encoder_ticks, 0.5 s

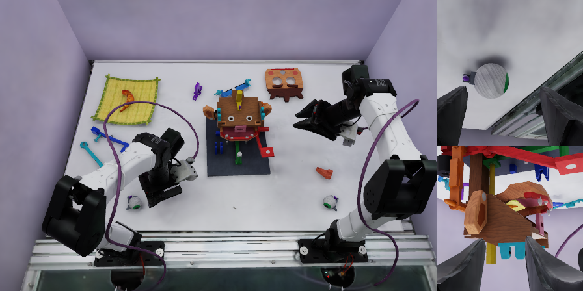R joints -3 92 85 -72 -28 109, 337 -206 203, 17 47 -87, -94 33 -1, 32. L joints -29 80 51 -66 -2 36, 159 249 68, -8 8 -99, -90 -43 3, 61. Camera -164 54 954, 49 -2 -87, -2 -100 1
2019,3093,3020,1225,1725,3290,32,1719,2955,2627,1293,2022,2456,61

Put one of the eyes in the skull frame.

2019,3093,3020,1225,1725,3290,33,1678,2910,2567,1274,1909,2638,61
